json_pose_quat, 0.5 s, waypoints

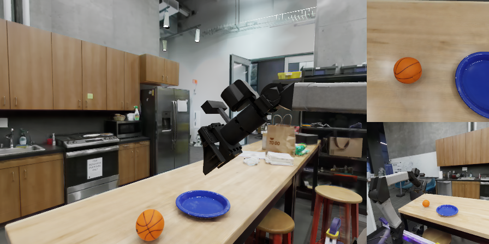R 342 1 240, 75 2 -66, 2 -100 -1, 73. Camera 84 473 406, 61 -79 -7, -79 -62 2
{"arm": {"position": [0.342, 0.001, 0.240], "rotation": [0.006, -0.911, -0.007, -0.412], "gripper": 0.073}}

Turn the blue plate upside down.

{"arm": {"position": [0.345, -0.030, 0.210], "rotation": [-0.072, -0.902, -0.103, -0.413], "gripper": 0.064}}
